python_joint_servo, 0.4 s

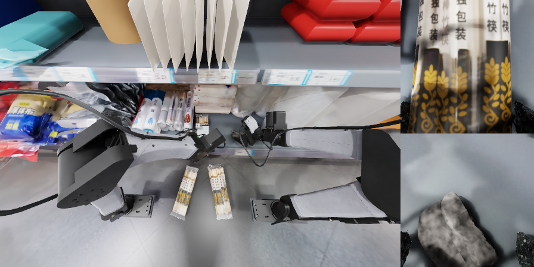R joints 3 96 39 2 -28 -35, 351 -212 198, 46 48 -74, 72 -69 0, 93. L joints -56 114 66 -20 -29 -51, 297 8 187, 57 0 -82, -1 -100 -1, 84. Camera 36 5 740, 50 2 -87, 3 -100 0
right.servo_j([0.059, 1.683, 0.677, 0.027, -0.482, -0.608])
right.gripper.move(0.093)
left.servo_j([-0.985, 1.996, 1.148, -0.356, -0.502, -0.885])
left.gripper.move(0.084)

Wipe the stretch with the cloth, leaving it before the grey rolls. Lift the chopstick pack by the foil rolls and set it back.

right.servo_j([0.053, 1.695, 0.680, 0.043, -0.510, -0.610])
right.gripper.move(0.094)
left.servo_j([-0.984, 1.996, 1.146, -0.366, -0.495, -0.883])
left.gripper.move(0.085)
